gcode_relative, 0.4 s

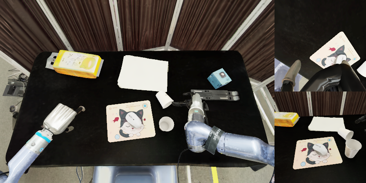R 470 -218 147, 54 68 -50, 61 -72 -32, 83, tips -22 77 134, -33 145 142, -31 77 86, -48 80 77, -59 83 58. L 354 257 189, 6 -31 -95, 84 -50 22, 81, tips 11 82 130, 26 152 141, 27 84 83, 38 88 64, 54 84 56. Camera 223 -20 854, 37 2 -93, 2 -100 -1

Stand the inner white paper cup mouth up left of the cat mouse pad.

T1 G91 G1 X6.2 Y2.7 Z-17.7 A-1.5 B3.3 C-3.7 S88.6
T2 G91 G1 X-0.6 Y45.2 Z2.1 A-1.1 B-0.8 C1.9 S87.0
